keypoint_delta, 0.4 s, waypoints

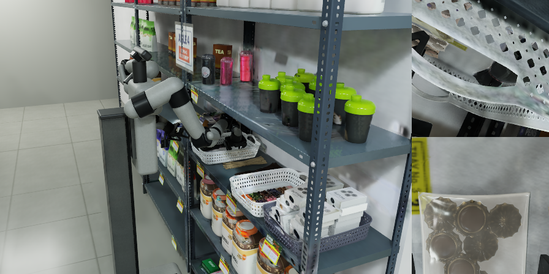R 153 791 1931, -6 94 33, 92 -7 38, 62. L -114 699 1897, 73 63 26, -59 41 70, 89. Camera 815, 0 34 94, 100 0 0

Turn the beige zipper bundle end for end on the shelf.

R500496500502500502494501500
